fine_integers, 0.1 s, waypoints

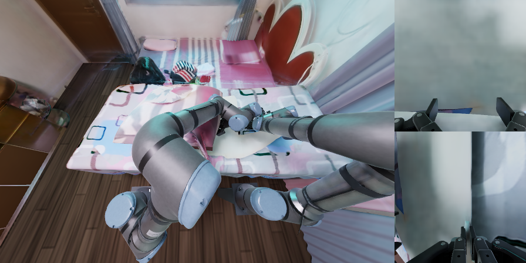R 457 -351 28, 7 66 -74, -9 -74 -67, 9. L 442 -135 65, 11 55 -83, -98 20 0, 88. Camera 75 3 759, 44 -3 -90, -3 -100 2
45729,-35127,2842,-24057,1387,-495,928,44179,-13545,6506,-16685,20402,5087,8760

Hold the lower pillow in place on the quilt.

45532,-37628,3714,-24056,1286,-425,0,44200,-13485,6442,-16680,20418,5140,8760
